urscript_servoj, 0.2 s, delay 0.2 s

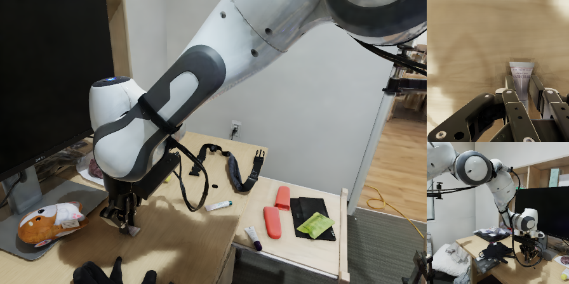R joints -7 57 12 -83 -16 140 -1, 705 46 19, 0 0 -100, -25 97 0, 23. Camera 267 376 519, 48 -74 -46, -83 -56 5
servoj([-0.1135, 0.9919, 0.2141, -1.4514, -0.2869, 2.4355, -0.0160])
rq_move(188)

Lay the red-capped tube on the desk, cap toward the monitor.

servoj([-0.1135, 0.9905, 0.2140, -1.4533, -0.2869, 2.4355, -0.0160])
rq_move(123)
